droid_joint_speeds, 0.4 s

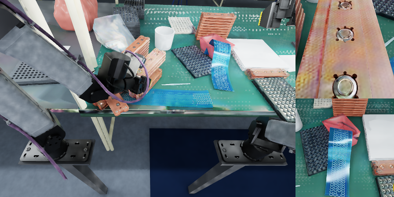R joints -18 52 65 -47 -14 -9, 274 -356 324, 84 -2 -54, -2 -100 0, 93. L joints -49 86 21 37 -13 -8, 272 57 93, 74 -50 -44, -55 -83 2, 60. Camera -178 43 498, 64 -3 -77, -1 -100 3

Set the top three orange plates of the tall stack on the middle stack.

[0.00, 0.00, 0.00, 0.00, 0.00, 0.00, 0.00, 0.01, 0.12, 0.00, -0.03, 0.02, 0.01, 0.79]
